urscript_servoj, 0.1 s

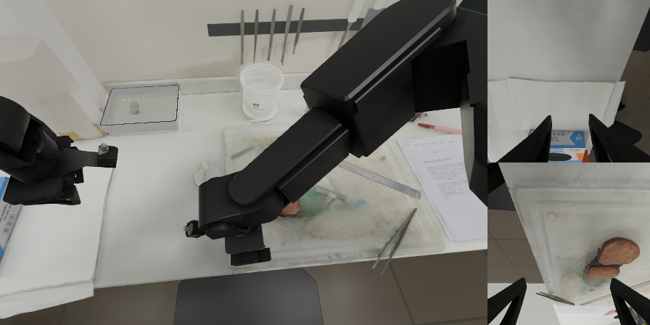R joints -75 -1 123 -114 -74 -28 87, 324 -7 94, 3 -37 -93, 100 8 0, 87. L joints 38 -72 -53 120 67 -34 -89, 379 324 179, -1 9 -100, -98 -21 -1, 40. Torso joints 45. Base. Camera 219 27 543, 51 -2 -86, -2 -100 1
servoj([-1.3136, -0.0213, 2.1461, -1.9930, -1.2870, -0.4971, 1.5133]) # right
rq_move(32) # right
servoj([0.6545, -1.2528, -0.9209, 2.0896, 1.1689, -0.6004, -1.5552]) # left
rq_move(153) # left
set_torso([0.045])
set_base([0.000, 0.000, 0.0000])

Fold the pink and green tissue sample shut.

rq_move(30) # right
rq_move(152) # left
set_base([0.010, 0.000, -0.0006])
